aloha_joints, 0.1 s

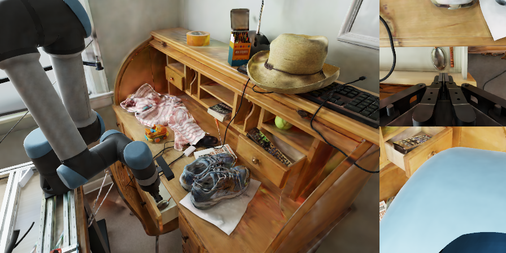R joints -250 -78 143 -151 -78 -70, 289 -250 151, 17 14 -97, 0 -99 -14, 1. Camera 121 -761 856, 43 69 -58, 85 -53 0
[-4.363, -1.363, 2.503, -2.640, -1.356, -1.218, 0.01]

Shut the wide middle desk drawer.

[-4.441, -1.347, 2.501, -2.581, -1.334, -1.300, 0.00]
